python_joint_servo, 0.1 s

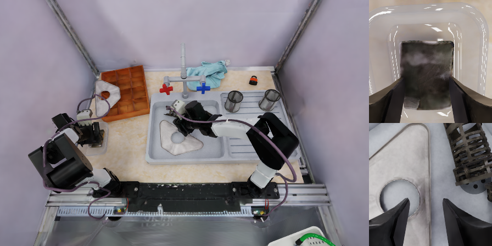R joints 45 98 52 5 -7 -8, 293 14 69, 43 62 -66, 83 -56 1, 47. L joints 40 80 36 -16 20 30, 245 457 38, 56 4 -83, 7 -100 0, 56. Camera -128 -28 855, 49 3 -87, 1 -100 -3
right.servo_j([0.792, 1.716, 0.913, 0.088, -0.125, -0.137])
right.gripper.move(0.047)
left.servo_j([0.696, 1.404, 0.634, -0.285, 0.343, 0.529])
left.gripper.move(0.056)

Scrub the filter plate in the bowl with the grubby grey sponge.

right.gripper.move(0.048)
left.servo_j([0.696, 1.408, 0.636, -0.280, 0.343, 0.524])
left.gripper.move(0.046)
